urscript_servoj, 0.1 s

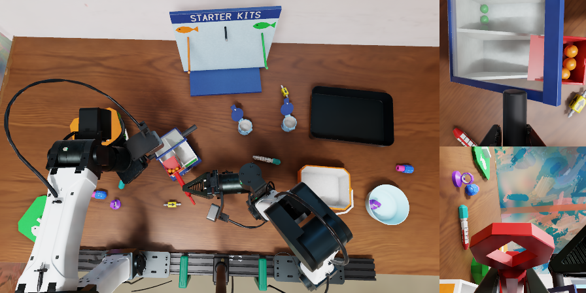R joints 40 117 32 78 -58 -91, 215 100 125, -12 99 -6, 8 7 99, 13. L joints 3 82 68 -68 19 53, 279 213 175, 17 -31 -94, -79 -61 6, 13. Camera 145 6 874, 25 1 -97, 3 -100 0
servoj([0.6935, 2.0364, 0.5613, 1.3603, -1.0209, -1.5878]) # right
rq_move(222) # right
servoj([0.0534, 1.4397, 1.1932, -1.1812, 0.3401, 0.9174]) # left
rq_move(220) # left

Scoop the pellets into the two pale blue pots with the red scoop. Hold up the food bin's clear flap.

servoj([0.6893, 2.0401, 0.5597, 1.3650, -1.0178, -1.5822]) # right
rq_move(255) # right
rq_move(233) # left
